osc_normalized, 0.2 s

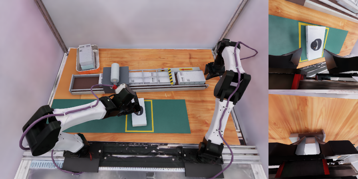R 471 -409 58, 0 -14 -99, -100 -6 1, 36. L 218 57 72, 51 -30 -81, 13 -90 41, 86. Camera -111 20 855, 50 4 -86, 5 -100 -2

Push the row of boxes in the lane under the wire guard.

[-0.014, 0.066, 0.015, 0.043, 0.006, -0.008, 0.16, 0.001, -0.026, -0.063, 0.055, 0.020, -0.010, -1.00]
